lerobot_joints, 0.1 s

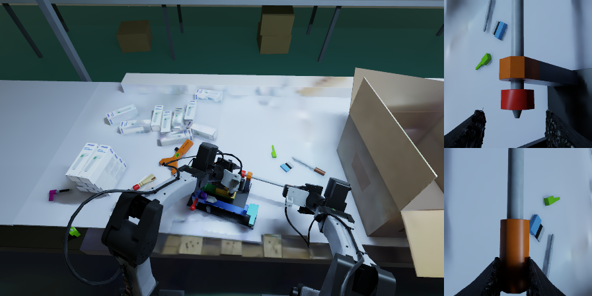R joints -19 79 39 -6 -32 -92, 360 -260 117, 73 30 -61, 68 -20 71, 20. L joints -23 106 70 -7 30 85, 414 -41 133, 38 -71 -59, -68 22 -70, 47. Camera -53 -8 872, 62 3 -78, 4 -100 -1
{"right_j1.pos": -18.9, "right_j2.pos": 79.3, "right_j3.pos": 39.4, "right_j4.pos": -5.7, "right_j5.pos": -31.8, "right_j6.pos": -91.9, "right_grip.pos": 21, "left_j1.pos": -23.5, "left_j2.pos": 106.2, "left_j3.pos": 70.0, "left_j4.pos": -6.5, "left_j5.pos": 29.7, "left_j6.pos": 85.3, "left_grip.pos": 50}

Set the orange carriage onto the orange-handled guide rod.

{"right_j1.pos": -18.9, "right_j2.pos": 79.3, "right_j3.pos": 39.4, "right_j4.pos": -5.7, "right_j5.pos": -31.8, "right_j6.pos": -91.9, "right_grip.pos": 0, "left_j1.pos": -23.5, "left_j2.pos": 104.9, "left_j3.pos": 69.1, "left_j4.pos": -7.4, "left_j5.pos": 30.3, "left_j6.pos": 85.9, "left_grip.pos": 51}
